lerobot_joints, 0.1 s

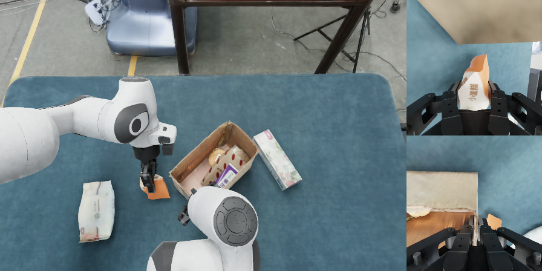R joints 12 -5 27 -158 34 173 94, 377 13 150, 25 24 -94, -75 66 -3, 5. L joints 27 39 -37 -113 13 109 22, 440 148 52, -59 -7 -81, -81 -5 59, 38. Camera 249 -23 888, 39 3 -92, 6 -100 -1
{"right_j1.pos": 12.2, "right_j2.pos": -5.1, "right_j3.pos": 27.3, "right_j4.pos": -158.5, "right_j5.pos": 33.5, "right_j6.pos": 173.0, "right_j7.pos": 93.6, "right_grip.pos": 6, "left_j1.pos": 26.9, "left_j2.pos": 39.0, "left_j3.pos": -37.5, "left_j4.pos": -113.2, "left_j5.pos": 13.0, "left_j6.pos": 109.0, "left_j7.pos": 21.6, "left_grip.pos": 44}

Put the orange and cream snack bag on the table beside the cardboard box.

{"right_j1.pos": 12.2, "right_j2.pos": -5.1, "right_j3.pos": 27.3, "right_j4.pos": -158.5, "right_j5.pos": 33.5, "right_j6.pos": 173.0, "right_j7.pos": 93.6, "right_grip.pos": 0, "left_j1.pos": 26.0, "left_j2.pos": 40.4, "left_j3.pos": -37.0, "left_j4.pos": -112.4, "left_j5.pos": 15.1, "left_j6.pos": 110.1, "left_j7.pos": 19.7, "left_grip.pos": 44}
